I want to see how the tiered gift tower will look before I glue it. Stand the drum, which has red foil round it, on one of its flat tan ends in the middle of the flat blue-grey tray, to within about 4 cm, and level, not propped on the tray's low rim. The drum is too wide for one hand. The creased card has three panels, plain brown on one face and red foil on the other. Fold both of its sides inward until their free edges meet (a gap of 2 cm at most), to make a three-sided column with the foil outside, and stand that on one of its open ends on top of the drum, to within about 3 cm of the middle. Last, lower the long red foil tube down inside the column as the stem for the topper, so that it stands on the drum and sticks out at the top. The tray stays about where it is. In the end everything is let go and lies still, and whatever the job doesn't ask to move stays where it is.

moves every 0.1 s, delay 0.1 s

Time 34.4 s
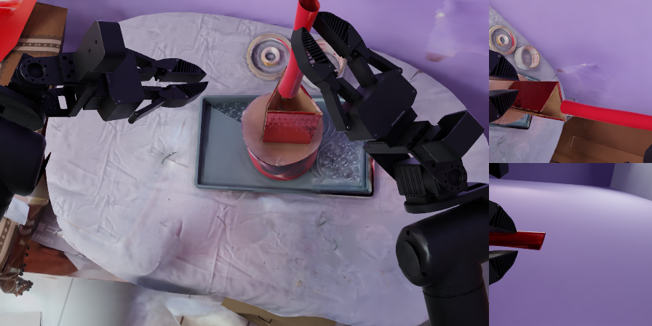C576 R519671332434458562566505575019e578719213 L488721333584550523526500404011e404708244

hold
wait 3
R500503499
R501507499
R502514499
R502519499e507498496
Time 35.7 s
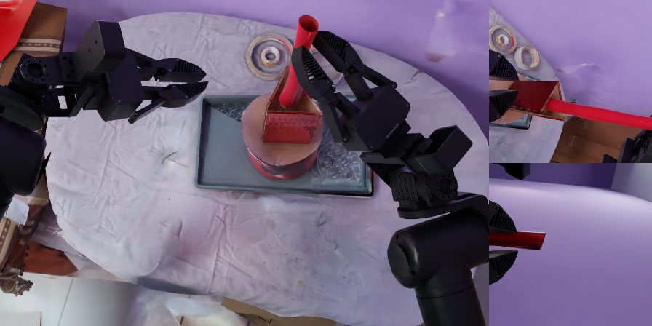C576 R519686332433457561566504575019e578719212 L488721333584550523526500404011e404708244

R499546501e496501502
R499547501e497500506
R498547502
R498540502
R498534501
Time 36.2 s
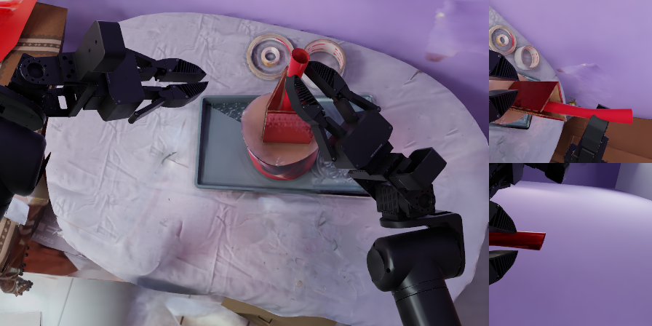C576 R519708332434458561566505575019e574720214 L488721333584550523526500404011e404708244

R499523501e500498509
R499516501e506497509
R499510501
R499508500
R500504500
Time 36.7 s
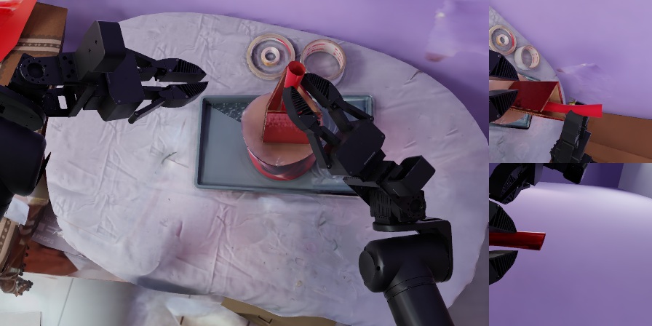C576 R519715332434458562566505575019e572720217 L488721333584550523526500404011e404708244

hold
hold
hold
hold
R499500500500500500540
R499500500500500500540
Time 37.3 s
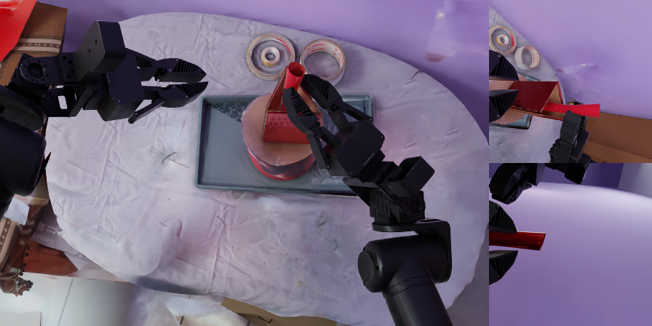C576 R519716332434458562566505575022e572720218 L488721333584550523526500404011e404708244

R500500500500500500535
R500500500500500500517
R500500500500500500506
hold
hold
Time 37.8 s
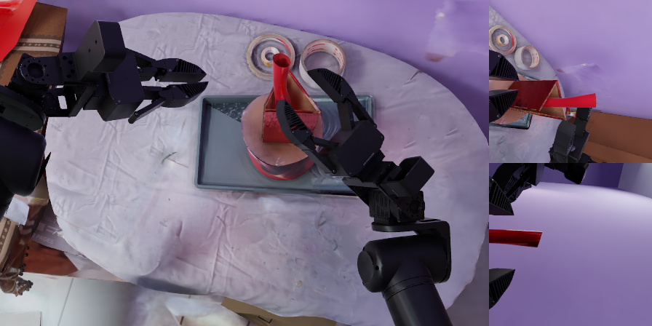C576 R519716332434458562566505575060e574720215 L488721333584550523526500404011e404708244

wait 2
R518498484
R535496469
R544495461
R541493460
R525495475
